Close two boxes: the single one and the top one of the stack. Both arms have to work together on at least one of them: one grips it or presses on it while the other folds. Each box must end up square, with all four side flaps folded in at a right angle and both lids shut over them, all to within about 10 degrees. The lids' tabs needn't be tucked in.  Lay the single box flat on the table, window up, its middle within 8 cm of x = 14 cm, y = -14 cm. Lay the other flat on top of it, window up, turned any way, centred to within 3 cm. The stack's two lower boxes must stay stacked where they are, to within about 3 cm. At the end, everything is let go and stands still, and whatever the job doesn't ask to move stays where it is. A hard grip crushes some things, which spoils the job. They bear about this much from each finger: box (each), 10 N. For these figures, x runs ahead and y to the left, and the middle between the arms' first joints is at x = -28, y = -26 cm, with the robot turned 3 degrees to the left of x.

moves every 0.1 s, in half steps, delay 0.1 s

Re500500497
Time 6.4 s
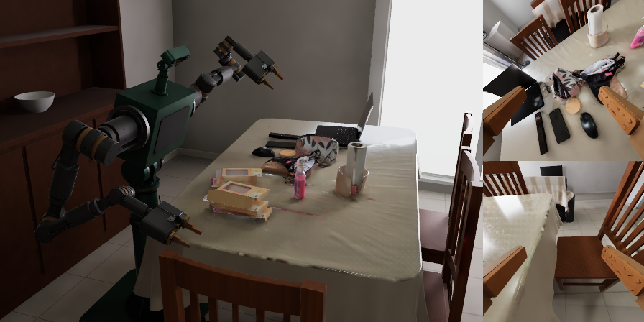C520 R462691594588536468464505407072e333703634 L539615814574562475443539428072e481606900

R499496499497498500500e493496487
R500494494496496499500e490494476
R501494493493494499500e485490464
R501494490492492500500e482486449
R503492486492490500500e480482440
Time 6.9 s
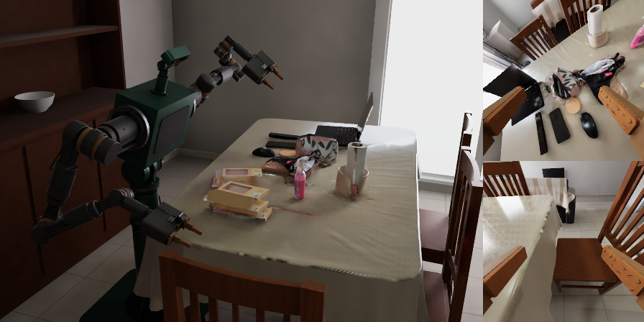C520 R463691593589535470467503406072e331702629 L539615814574562475443539428072e481606900

R502490483489490500500e479476430
R504488482487488499500e477470423
R504488482486486500500e477462414
R504486479487486502500e480454406
R507482479487484502500e481444399
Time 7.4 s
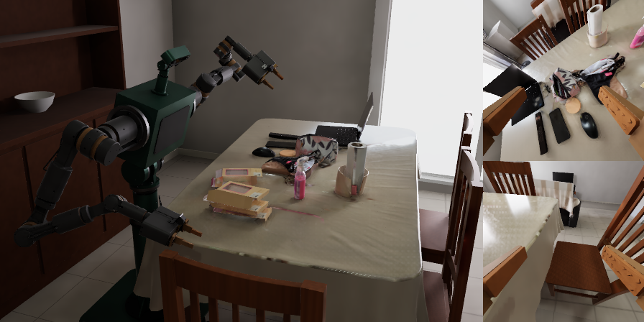C520 R464688588592532476477494403072e326694609 L539615814574562475443539428072e481606900

R508478477484482502500e484432396
R508474477484480502500e487420396
R509472479485480505500e492410395
R511468480485478505500e501398395
R514462483487478505500e505388402
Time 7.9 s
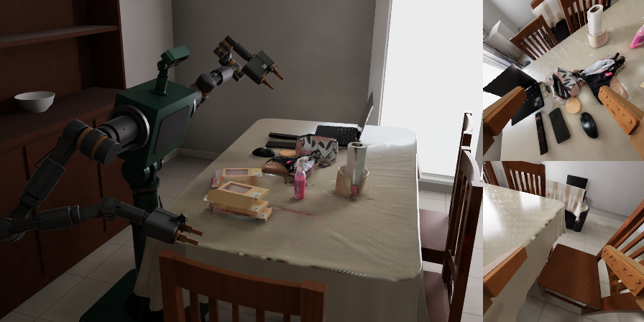C520 R467682581594531488493483402072e323674582 L539615814574562475443539428072e481606900

R515456487486478506500e516378408
R518450493486478506500e522368416
R521450498487476507500e532360426
R524446504486476509500e541354437
R527442512487476510500e550350451
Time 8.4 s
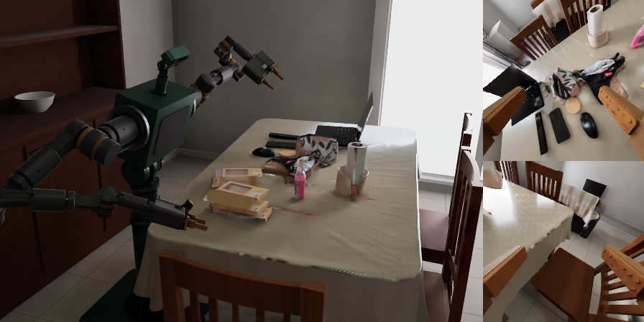C520 R472669577594535504514473405072e329641560 L539615814574562475443539428072e481606900

R530438523489476512500e557346463
R532438533489476512500e565344479
R533438546489474512500e571346496
R535440559490474513500e578346511
R535444570489476514500e583354527
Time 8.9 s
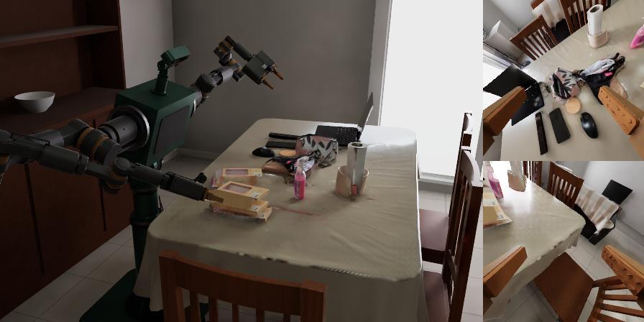C520 R481651585587544521537469412072e345600554 L539615814574562475443539428072e481606900

R533450581489476514500e586362541
R530456593490474516500e587370553
R528464601492474517500e589382566
R525474607492476517500e589390577
R518482614493478519500e587404586
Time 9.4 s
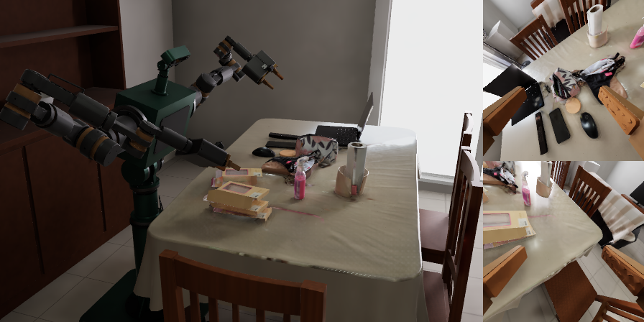C520 R491636607575556536558470424072e366566567 L539615814574562475443539428072e481606900

R512494620492478520500e584416594
R507502623492478520500e578428597
R500512622492478520500e576440603
R494518619492480520500e569450605
R485526616493482521500e563462602
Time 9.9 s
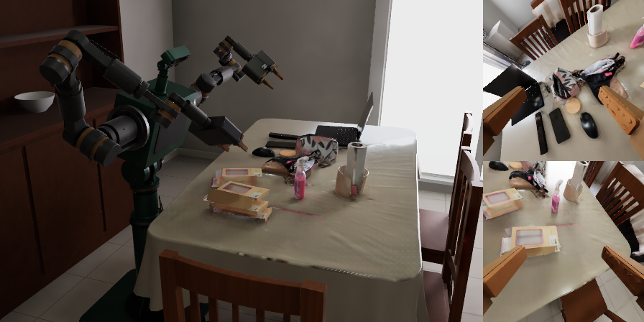C520 R494633639557569545576478438072e386546592 L539615814574562475443539428072e481606900

R480532611495482520500e557472599
R478534601495484520500e551480594
R475538592493486519500e546488588
R472538584495486517500e538492581
R469538573495488517500e533498573
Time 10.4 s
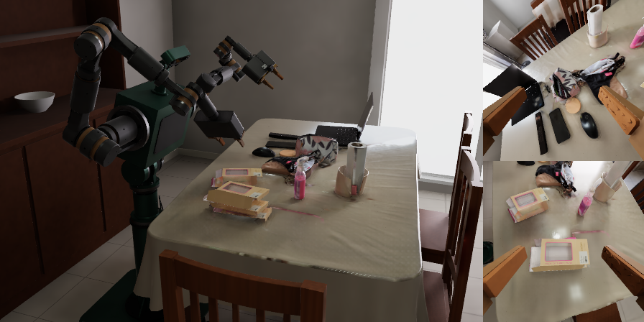C520 R489639667538578550586490450072e399539616 L539615814574562475443539428072e481606900

R473536560495490514500e528500563
R474532550496492513500e524502553
R477530539497494511500e518504542
R481524526497494509500e513504529
R486518514497496506500e509502517
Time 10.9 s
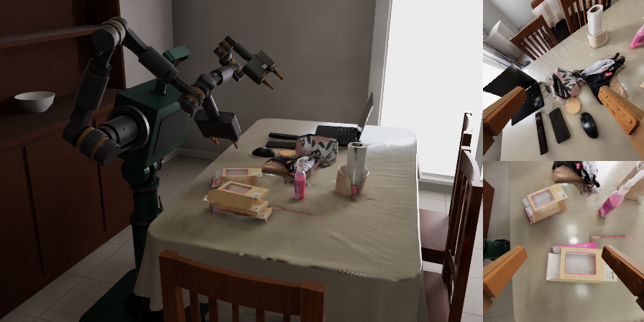C520 R484645682526582550590498456072e404539630 L539615814574562475443539428072e481606900

R493512504e504502507
R493510499
R493510499
R493510499
R493510499
R493510499
R496506499
R497504500
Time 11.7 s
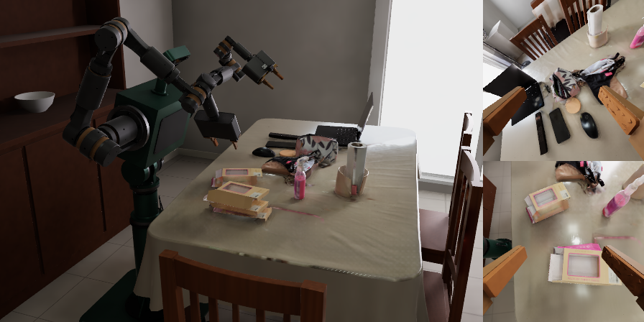C520 R484645683525583550590499457072e405539632 L539615814574562475443539428072e481606900

hold
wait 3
R499504501e503500500
R499514507497496503500e514504500
R495526514494490506500e532510498
R493538521492488509500e545516496
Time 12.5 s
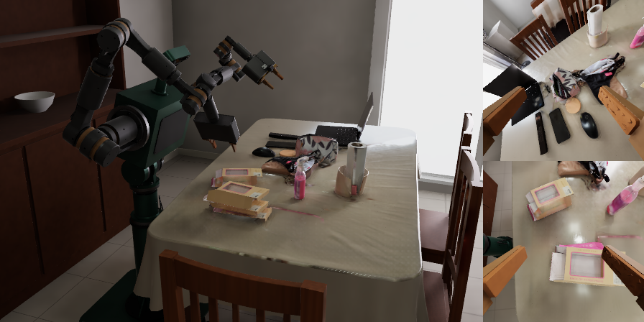C520 R482649684521584549592501460072e409541632 L539615814574562475443539428072e481606900

R493548527490486510500e558522495
R495554534492482509500e568528493
R495558540492480509500e575536494
R494558544492478509500e579542493
R497560550494478506500e583550491
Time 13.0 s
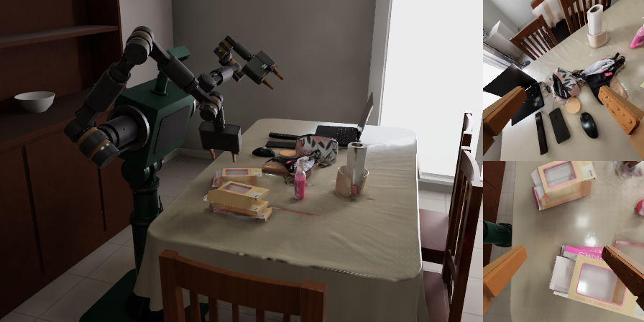C520 R481663692506590543597505475072e425548631 L539615814574562475443539428072e481606900

R501558559497480503500e585558493
R504556562499480501500e582566495
R508552566503482500500e579570496
R511548569506486500500e572574497
R513540570507490498500e565574499
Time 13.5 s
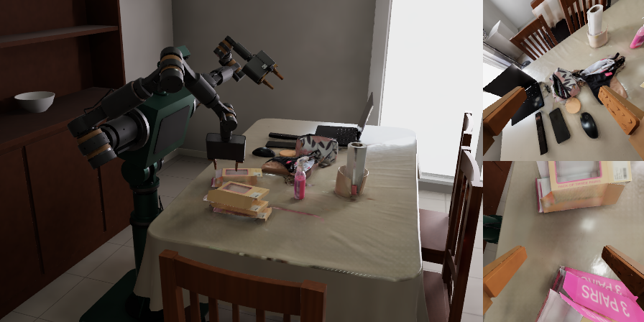C520 R483677708498591542600505493072e446564629 L539615814574562475443539428072e481606900

R516532570510492496500e558574497
R514528566510492496500e551572499
R515524559510496498500e542566502
R515518553511500497500e533558504
R515512542508500497500e526546502
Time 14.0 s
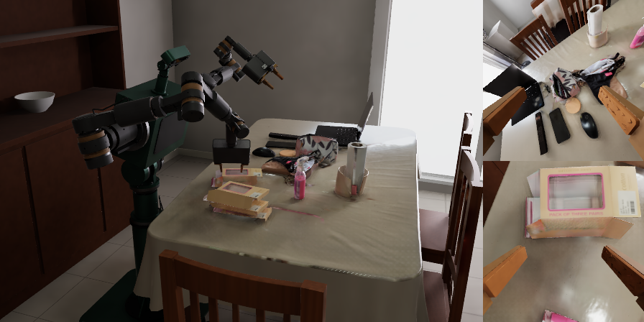C520 R488685724499587548600501499072e460582629 L539615814574562475443539428072e481606900

R509510531506500500500e517536502
R506504520e510520501
R502502507e503506500
hold
hold
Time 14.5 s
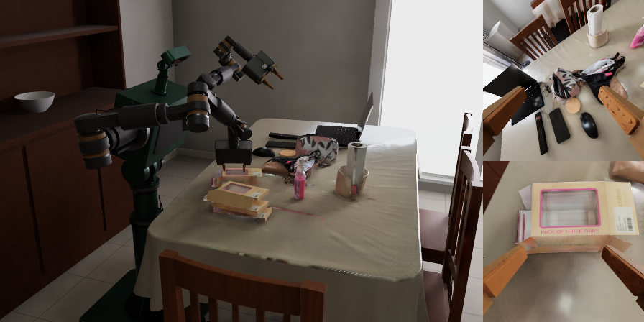C520 R490687730500586552600500499072e464589629 L539615814574562475443539428072e481606900

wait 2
L500502500e500500500
L501506499499498501500e500498500
L504510496496496504500e497494500
L506516494495494509500e499494499
L507524493493494510500e500494497
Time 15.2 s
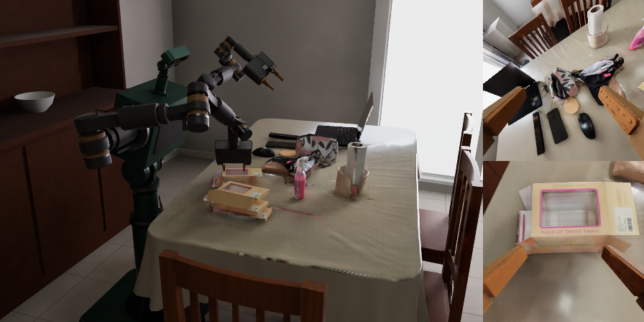C520 R490687730500586552600500499072e464589629 L539616813573563475443536426072e481606900

L510536490493492513500e503492497
L507534484492492514500e498486496
L510538484492490514500e504486493
L508546483490490516500e508486491
L507550479492490517500e510484490
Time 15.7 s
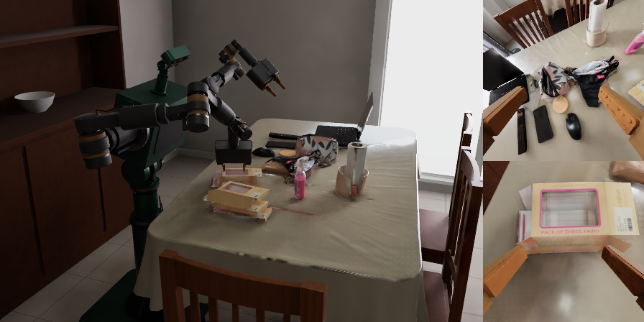C520 R490687730500586552600500499072e464589629 L542625810567570475446522419072e481602898

L504552473490488519500e514480486
L499564469491488521500e521482481
L496564466491490521500e524484481
L492570462491490524500e529484478
L486574456492492526500e535486472
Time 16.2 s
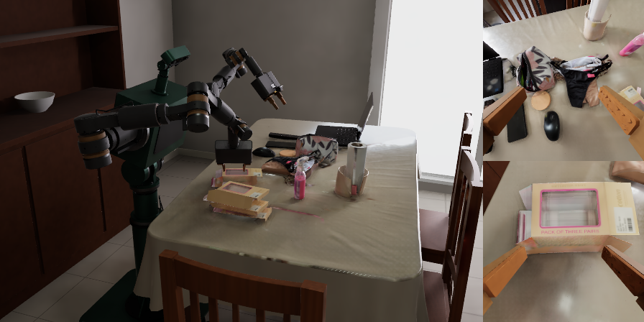C520 R490687730500586552600500499072e464589629 L542640801556578474453504412072e486598894

L481576454492492526500e539490471
L472580451491492527500e543494469
L464580448491494530500e546502469
L456582447491494530500e550508465
L448584444491494533500e553514465
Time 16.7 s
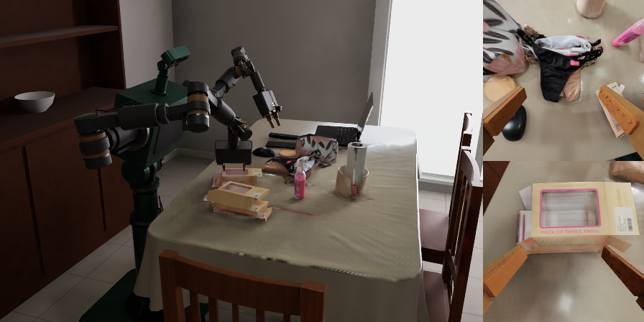C520 R490687730500586552600500499072e464589629 L535660788538587469462484409072e497596886

L438580443491496536500e552520464
L434572445491496533500e550526465
L428568448491496533500e549534466
L423562451491496533500e545538468
L423554453492496534500e540540469
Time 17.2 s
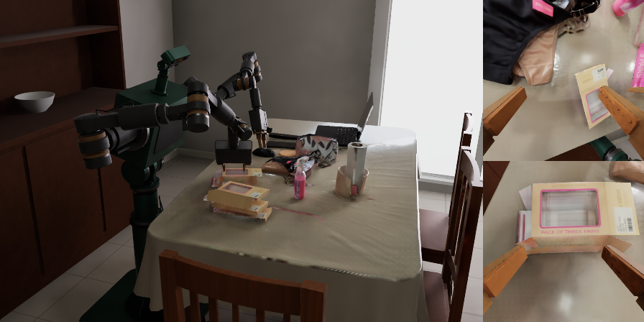C520 R490687730500586552600500499072e464589629 L519678773512591461475465410072e510602877

L424544458492496534500e536542474
L426538462492496531500e531546477
L430530466493496527500e526544478
L436524472495496526500e521540481
L446516476495496523500e517534486
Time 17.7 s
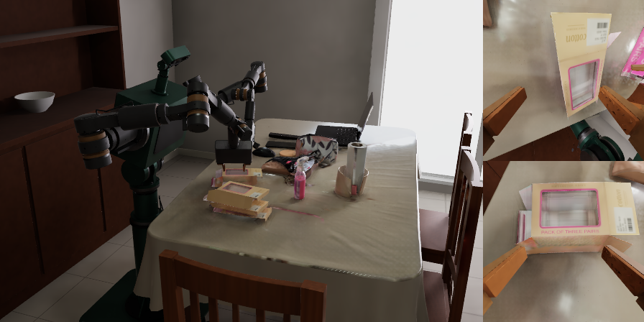C520 R490687730500586552600500499072e464589629 L500688762489589455491454412072e518612870

L457510481496496518500e513528490
L467508488496498513500e507522493
L480504492499500507500e504514496
L491500497e503508497
L496500499
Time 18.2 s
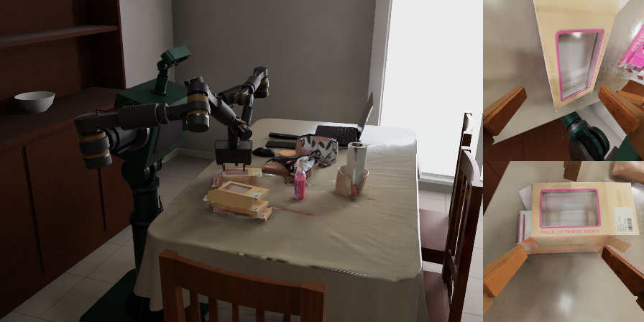C520 R490687730500586552600500499072e464589629 L492690758479585452499451413072e521617868

hold
hold
L496498499
hold
hold
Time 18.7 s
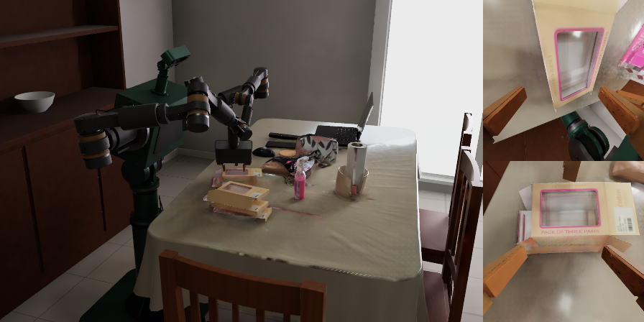C520 R490687730500586552600500499072e463589630 L491690758479585452499450413072e521618867

hold
R503512497487500499500 L503502503499500499487
R505524491473500499500 L503506506500500500487
R504514496484498499500 L500504503500500500494
R504512498484498499493 L501504501500500500485
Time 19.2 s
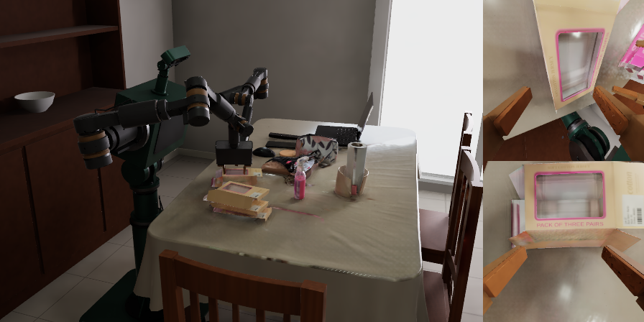C520 R490689730500591543600500499072e462586638 L492691758479585451499450413060e521619868

R504524493473500499493 L504508504500498500485
R503514497483500498500 L503504503500498500493e496516507
R503514497483498500500 L502504504499500501485
R505524491472498501500 L502506504499500501485
R504516498483500498500 L502504504500498500493
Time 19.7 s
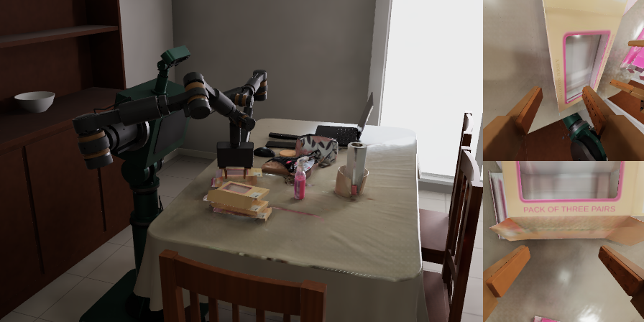C520 R491695728500597524600500500066e460586651 L492692759479585451499450413036e520621870

R504514498484500499494 L502504504500500500485
R505522491475500501494 L502506504500500500486
R504526498476500499500 L503514497500498500493
R501524501482500499500 L500522489
R500516503490498499500 L498518490
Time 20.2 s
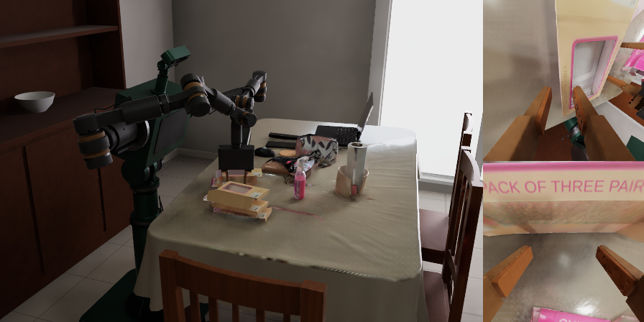C520 R492700727500600504600500500061e457589665 L493695759480585451500450413020e520623870

R500512506 L498508487
R500512506 L500500483
R499506504 L500496480e514510477
L500494480e514510477
L498496484
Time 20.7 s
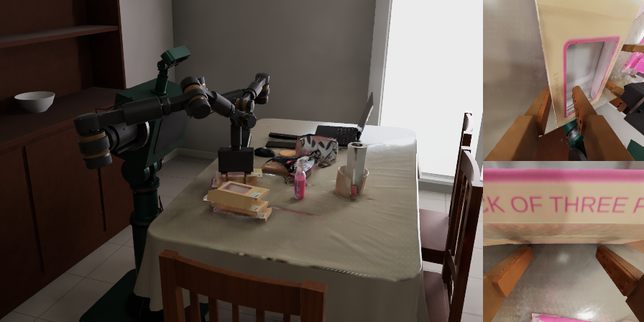C520 R492703728500600501600500501060e456592670 L493696755480585451500450413019e523625865

R501500501 L498498487
L500496486
L500494486
L500496492
R500500503 L500498492500502500512
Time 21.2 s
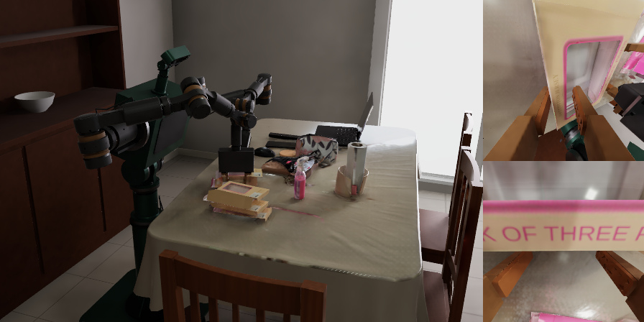C520 R492703727500600500600500501060e456592670 L493695752480585452500451413020e525624861

L500498489500500500512
L500498489500500500505
L500498492
R499500501 L501498490
L500498492e505510491
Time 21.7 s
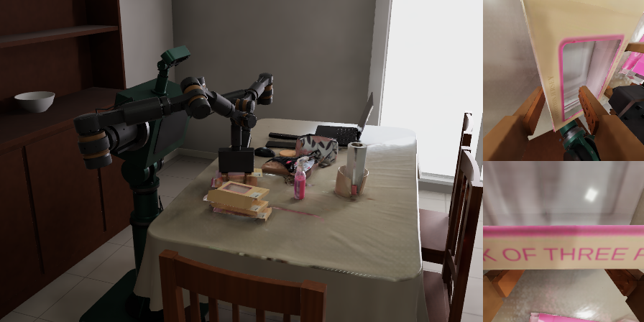C520 R492703727500600500600500501060e456593670 L493695750479585452501451413032e527624859

L500498494e503512494
L498498496
R500498503
R500486503 L500486497
R499476501 L501474499
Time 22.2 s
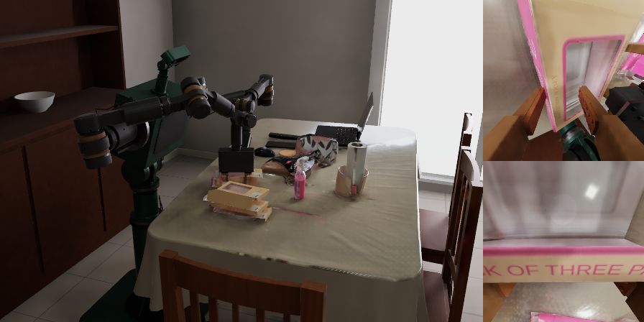C520 R492702727500600500600500501060e456592670 L493695749479585452501452413032e527624857

R500484500 L501482499
R501496501 L500494497
hold
hold
hold
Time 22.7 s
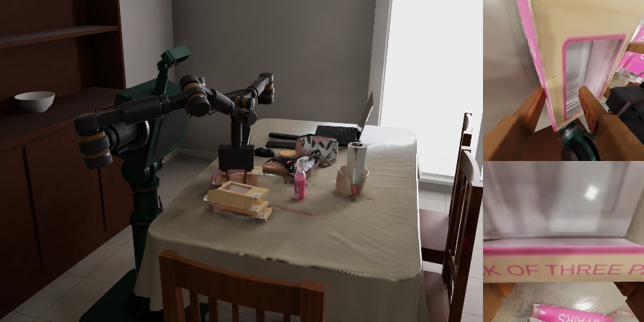C520 R492700727500600500600500501060e455591669 L493692749479585452501452413032e527622857

R503498494500506500500 L510498490500504497500
R510500487500512500500 L518500484500510494500
R512500484500514500500 L519500480500510494500
R511500486500514500500 L519498480498510496500
R510500487500510500500 L517498483498510496500
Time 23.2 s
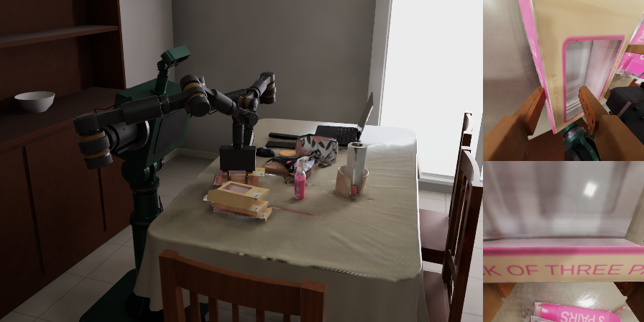C520 R494700724500600500600500493060e456590668 L496692746479586454494452413032e529621854

R510500487500510500500 L518498481498508496500
R511500486500514500500 L519500480497510494500
R512500484500514500500 L519500480498510493500
R512500484501512499500 L519498480500510494500
R511500488501510499500 L517498483498508496500
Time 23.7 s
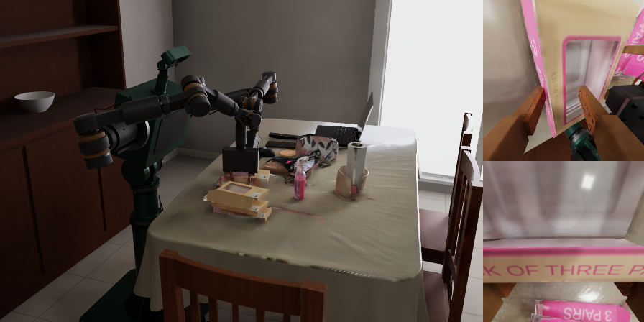C520 R497700720500600499598500481060e457590666 L502692741479587455483452414032e531620849

R510500487501510501500 L515500481497508497500
R511500486501512501500 L517500480498510496500
R512500487500514500500 L519500480498510496500
R512500487500514500500 L519500480498510496500
R510500487500510500500 L517500483498508496500
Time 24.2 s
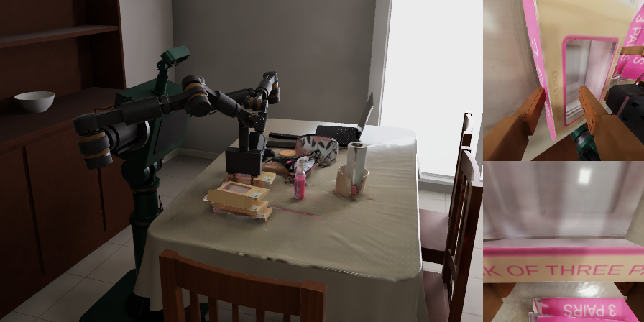C520 R500700716500600500595500470060e458590663 L507692736479587456473452417032e532619844

R510500487500510500500 L515500481497508494500
R512502487500512500500 L517500480497510494500
R512502487501514499500 L519500480498510496500
R512500487501514499500 L518500478498510496500
R510500487500510500500 L515500481497508497500
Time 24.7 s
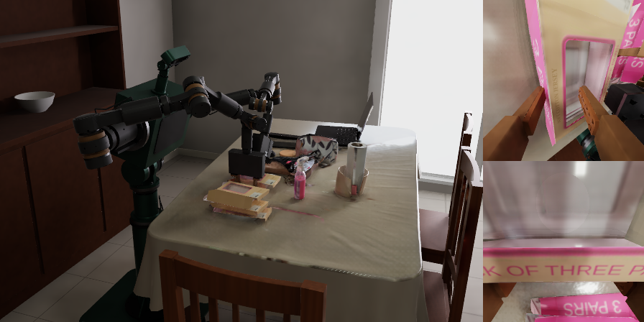C520 R503701712500600500591500459060e458590661 L512693731479588457464452420032e533619839

R506508494 L507506490
R503514500 L500512497
R500514503 L499512499
R500512503 L499512499
R497506494 L503506506
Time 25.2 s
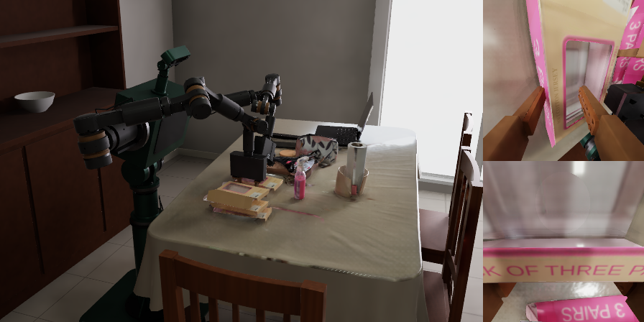C520 R504703710500600500590500456060e459591660 L514695730479587456462451421032e534620837

R493500487 L505500513
R488494486508500497500 L506498511
R487492488517500491500 L507496510
R484486493521500490484 L504496504
R483480503522502491484
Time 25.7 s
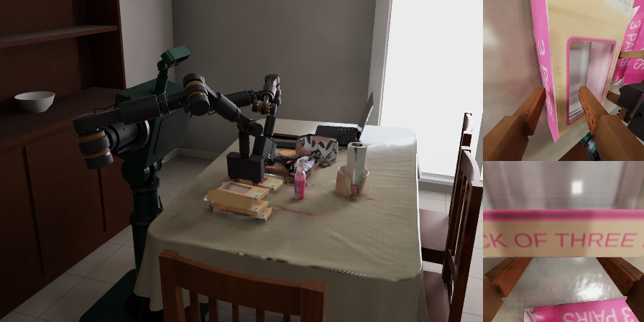C520 R502702709505599510590500456056e459586653 L514695731478587456461450422032e534621839

R486484503518502493492
R490484504515500493483
R490484504515500493484
R489486503514500494492
R490488502513500495500
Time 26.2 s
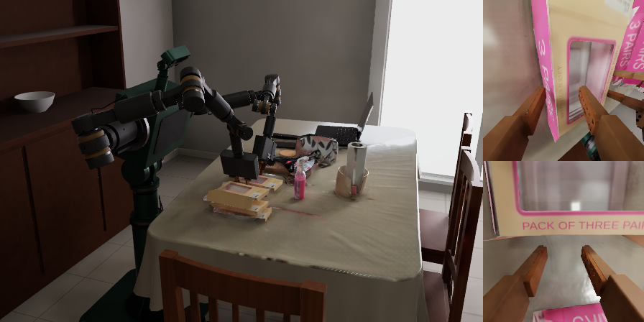C520 R500698711513596525590500456032e458579642 L515695731478587455462450422032e534621839

R493490502511500494483
R492490503510500496484
R492490503510500496492
R494492503510502496500
R494494500508502497500
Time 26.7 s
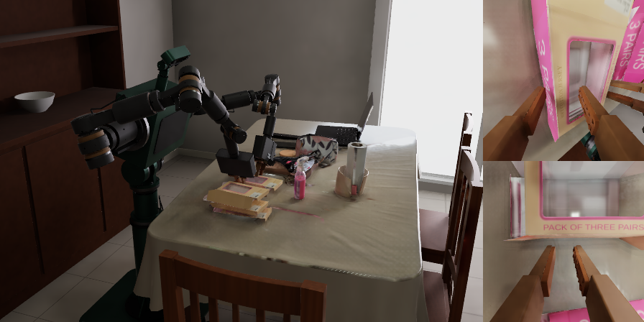C520 R497695712519591536590500456016e457577634 L515695731478587455462450422032e534621839

R494494500507500498500
R496494502504500498500
R497496503506500497484
R496496502506500497484
R497496500504500498493
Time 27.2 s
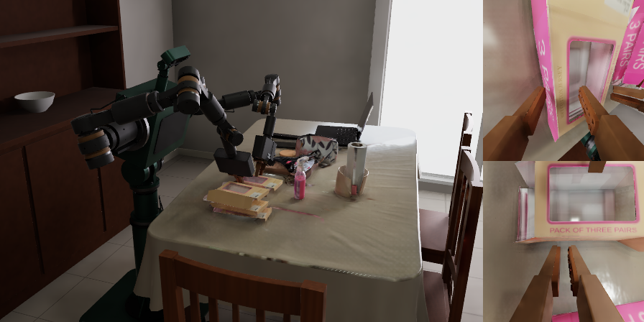C520 R497693713521588542590500455003e457577630 L515695731478587455462450422032e534621839

R497496500504500498500
R497496500504500498500
R496496502504500498500
R497496503
R497498500504500498500
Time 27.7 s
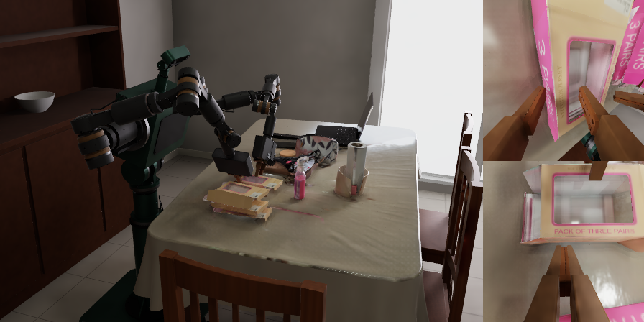C520 R496692713523586545590500456000e457577627 L515695731478587455462450422032e534621839

R497496500
R497496500504500498500
R499496501
R496498502504502498500
R496498502
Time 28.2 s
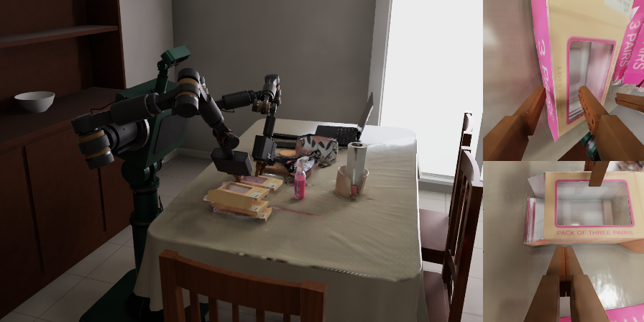C520 R495691714525584549590500456000e457578625 L515695731478587455462450422032e534621839

R497498500503500500500
hold
hold
hold
hold
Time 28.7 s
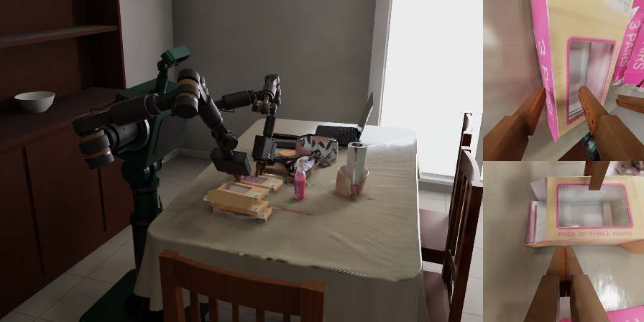C520 R495690714525583550589500455000e457578624 L515695731478587455462450422032e534621839

R490506502 L501502501
R480514506
R477516506497498500500 L501504501
R477514506496498502500 L501504501
R476516508 L501504501
R476516508 L501504501
